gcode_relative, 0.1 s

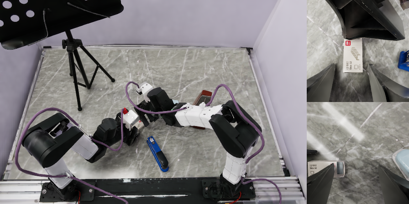R 323 6 44, 54 51 -67, 68 -73 0, 75. L 260 64 19, 64 -65 -40, -71 -70 0, 57. Camera -183 8 952, 53 -3 -85, -2 -100 2

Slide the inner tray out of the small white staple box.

T1 G91 G1 X0.0 Y0.0 Z0.0 A0.0 B0.0 C0.0 S75.9
T2 G91 G1 X0.7 Y-0.2 Z0.7 A-0.2 B-0.1 C-0.1 S51.5
